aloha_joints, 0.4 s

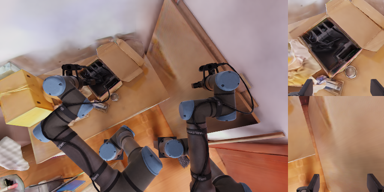R joints -86 -62 -99 -89 81 -6, 373 -374 1256, 37 -14 -92, 11 -97 19, 73. L joints -46 -62 -103 -85 73 41, 409 322 1246, 46 1 -89, 0 -100 -1, 87. Camera 70 -1 1995, 30 -3 -95, -4 -100 2
[-0.795, -1.084, -1.792, -1.484, 1.270, 0.710, 0.99, -1.498, -1.088, -1.736, -1.545, 1.416, -0.107, 0.84]

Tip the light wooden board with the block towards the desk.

[-0.795, -1.283, -1.594, -1.483, 1.270, 0.710, 0.99, -1.704, -1.250, -1.533, -1.651, 1.277, -0.477, 0.58]
